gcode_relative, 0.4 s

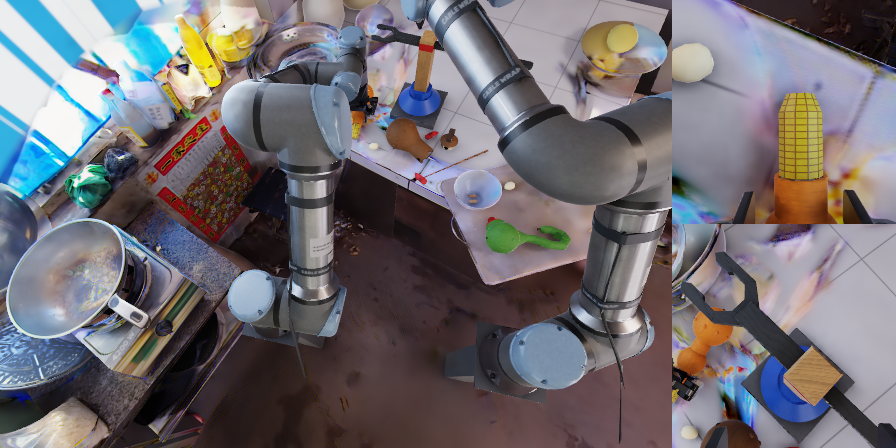R 752 0 364, 29 19 -94, 54 -84 0, 88. L 690 207 41, 0 1 -100, -1 100 1, 56. Camera -108 3 973, 38 19 -91, 21 -97 -11

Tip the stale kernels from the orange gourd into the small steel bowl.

T2 G91 G1 X-0.2 Y0.4 Z-10.7 A0.0 B0.0 C0.0 S55.6
